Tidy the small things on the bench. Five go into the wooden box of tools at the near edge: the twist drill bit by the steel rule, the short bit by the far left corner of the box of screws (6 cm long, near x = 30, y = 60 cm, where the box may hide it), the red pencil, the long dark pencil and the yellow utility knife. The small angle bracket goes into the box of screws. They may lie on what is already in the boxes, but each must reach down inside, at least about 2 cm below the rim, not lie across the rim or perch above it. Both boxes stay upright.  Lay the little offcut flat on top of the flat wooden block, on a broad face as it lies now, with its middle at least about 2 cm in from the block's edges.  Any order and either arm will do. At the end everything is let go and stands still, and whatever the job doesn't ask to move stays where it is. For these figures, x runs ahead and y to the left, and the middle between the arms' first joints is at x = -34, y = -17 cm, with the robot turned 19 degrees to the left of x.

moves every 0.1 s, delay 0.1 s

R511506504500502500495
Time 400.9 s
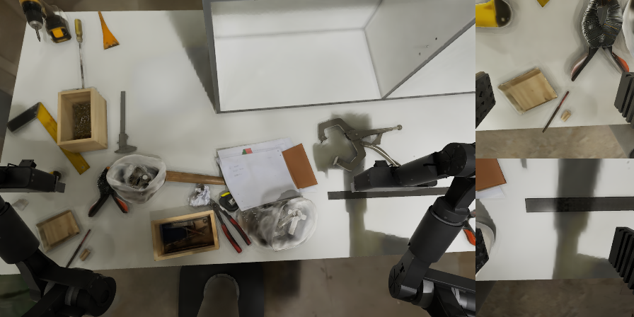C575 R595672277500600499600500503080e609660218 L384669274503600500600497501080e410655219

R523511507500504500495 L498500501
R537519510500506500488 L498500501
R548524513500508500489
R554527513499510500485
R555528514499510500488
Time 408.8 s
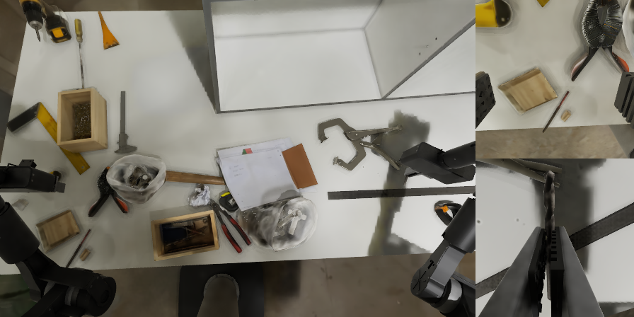C575 R632689290501600500589499454004e618658217 L384669274503600500600497501080e410655219

R442472487501503500497
R441472487501503500497
R441475487501502500497
R440476487501502500497
R438483486501502500497
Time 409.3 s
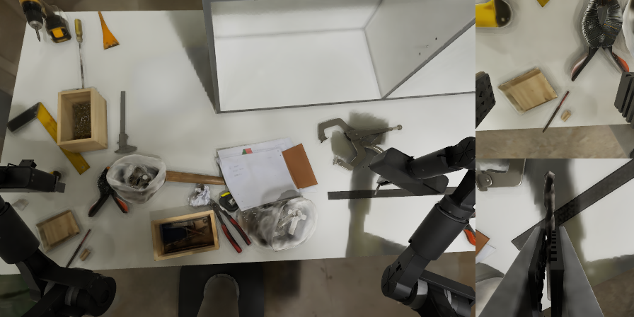C575 R602676281502600500585498447004e601661217 L384669274503600500600497501080e410655219

R435489486502502500497
R435495485501502500497
R434499484501502500497e465504492
R434500483501502501497e465503491
R436500483500501500497
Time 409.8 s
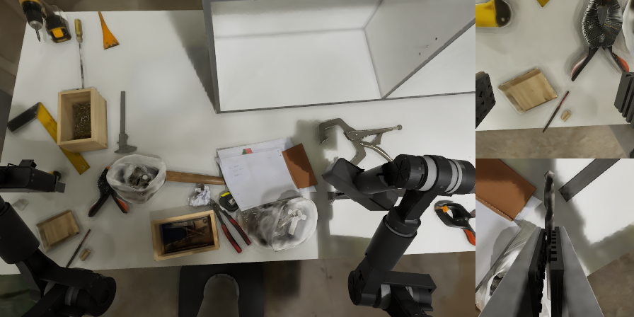C575 R568673272503600502581499442004e580663214 L384669274503600500600497501080e410655219

R434500482500501500497
R433499482501501501497
R433499482501502501497
R433499482500502500497e469494492
R433499482500501500497e475492496
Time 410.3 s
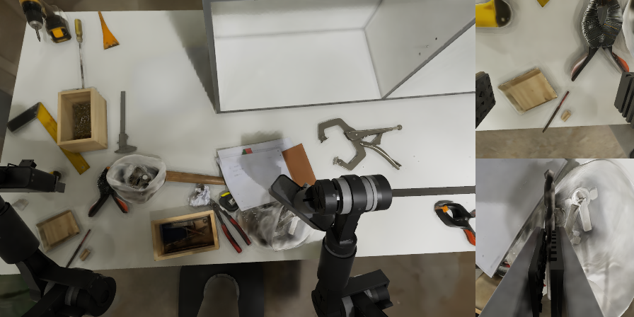C575 R538673263504600503578499437004e561662208 L384669274503600500600497501080e410655219

R437499484501501500497
R435499482500502500497
R434499481500502500497e469486494
R434499481500501501497e474485497
R437500483501501500497
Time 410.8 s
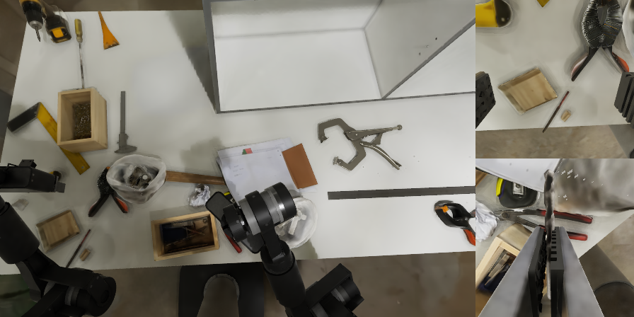C575 R504673253504600503574499432004e546656204 L384669274503600500600497501080e410655219

R444510484500502500497
R452518486500502499497e501487517
R469525491501502499497e505493513
R482527497501501499497
R489531497500502499497
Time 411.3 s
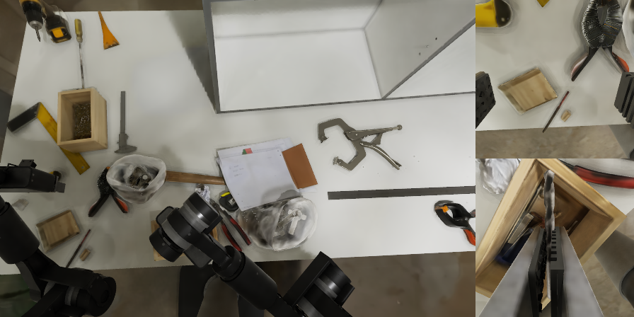C575 R479681247504600505570500429004e541651207 L384669274503600500600497501080e410655219

R492533496
R496535496500502499497e512505503
R499535497e516505507
R504527502
R502519501500501499497
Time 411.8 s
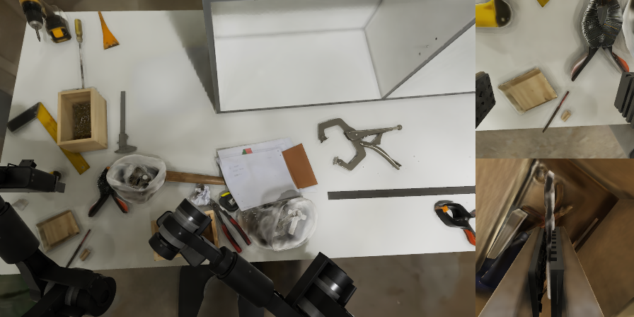C575 R475699246505600505568500427004e545654206 L384669274503600500600497501080e410655219

R501509500500501500514
R501503499500500500513e504500504
Re504499505
hold
hold
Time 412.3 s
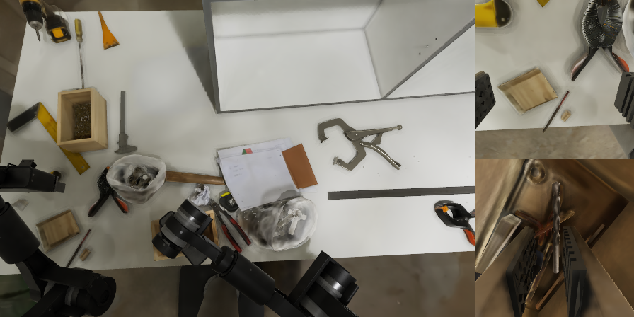C575 R475702246505600505567500426017e546655206 L384669274503600500600497501080e410655219

hold
hold
hold
hold
hold
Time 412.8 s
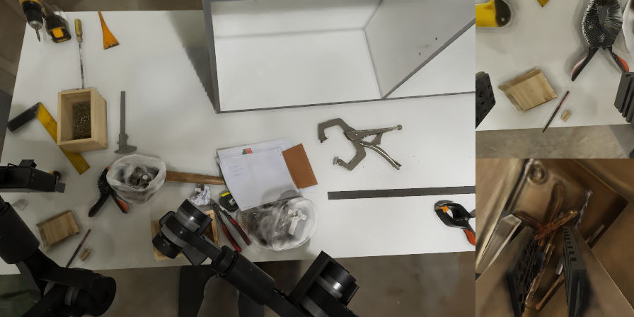C575 R475702246505600505567500426017e546655206 L384669274503600500600497501080e410655219

hold
hold
hold
R500486500499495500500 L489507499500505500492
R500473500499490500500 L479515498500509500492
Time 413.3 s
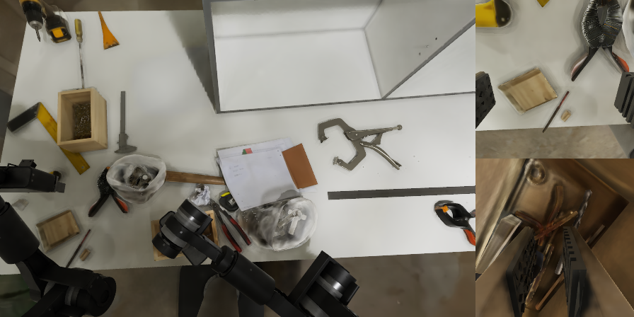C575 R476700245505600504570499428017e547653209 L383670274503600500600497497075e407657217

R502456504500484500500 L464525495500513501483
R506444505499479500500e506476533 L453532493500517501485e450521481
R521448515499475501500e522477541 L447536491500518502479e445521477
R538457526500472500500 L443537491500519502482
R551476532500475500500 L446538490499519501479
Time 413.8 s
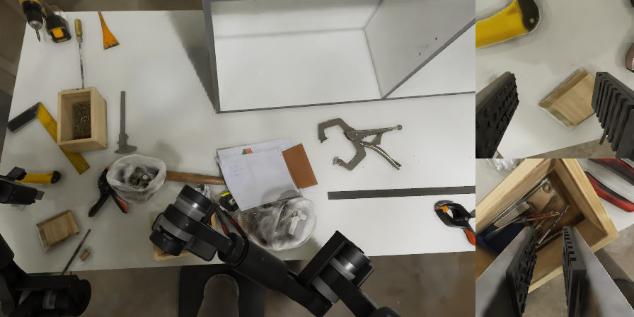C575 R482678248503600502592498460017e552646221 L363685272503600501594498467047e389664210

R556490534500478500500 L447537491499518502483
R563497532500479500500 L455530492499515502489
R564497529500479500500 L462523492499512502493
R567497525500480499500 L471516494499509501500
R568495521500480500500 L478511495499507501500
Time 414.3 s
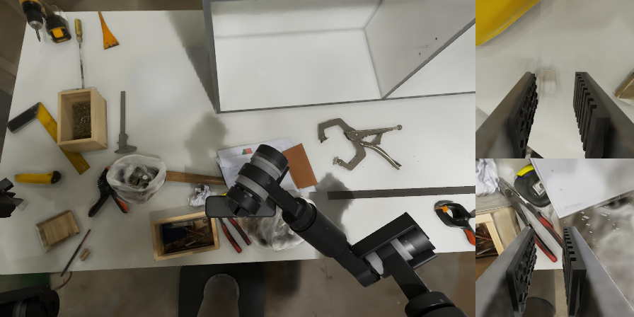C575 R511673263501600502600499506017e580642234 L341700269501600500580499440024e370668199

R568493517500479500500 L488505498500503501500e496500498
R569493514500479499500 L496502498e504500501
R564493512500482500500
R558493511500485500500
R542495508500489499500
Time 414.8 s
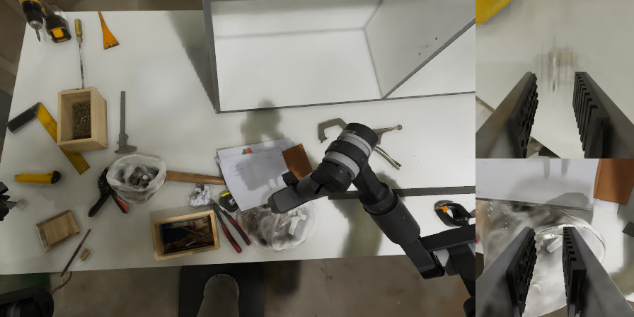C575 R547669270499600500587500549017e611637236 L336703267500600500578500437023e367668197

R527497505500494499500
R512499502
R504500501
hold
hold
